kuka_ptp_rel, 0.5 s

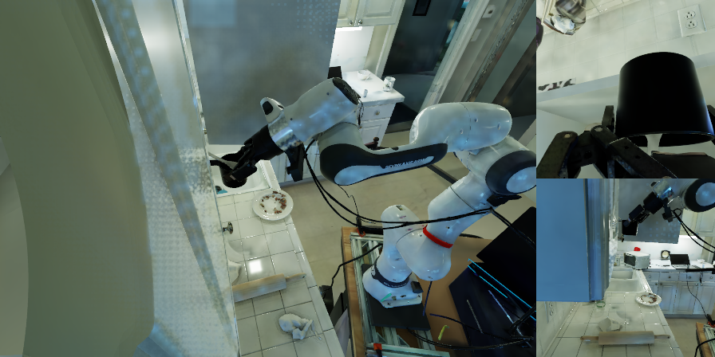R joints 18 -31 -14 -124 -16 141 15, 562 -5 564, 75 -3 -66, 7 100 4, 76. Camera 419 492 1012, 6 -72 -69, -100 -9 0

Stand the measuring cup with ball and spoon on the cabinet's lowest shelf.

PTP_REL {A1 1.61, A2 10.12, A3 -1.64, A4 7.89, A5 3.16, A6 2.18, A7 -1.36}
GRIP(35.9)
